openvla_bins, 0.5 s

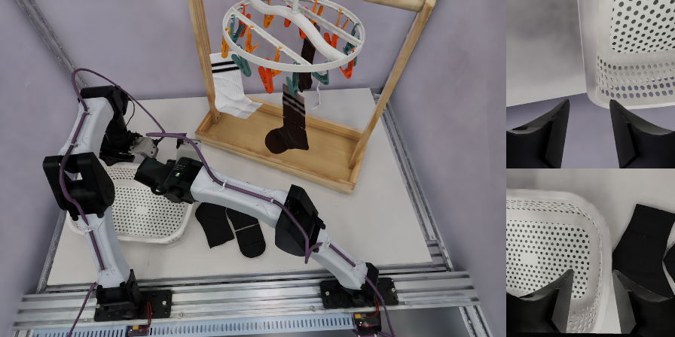R -191 57 853, -11 -13 99, 99 11 12, 44. L -432 -34 936, -13 60 79, -11 78 -61, 44. Camera 888, -2 -52 -85

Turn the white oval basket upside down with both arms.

124 136 131 111 127 133 133 128 128 128 127 128 128 133
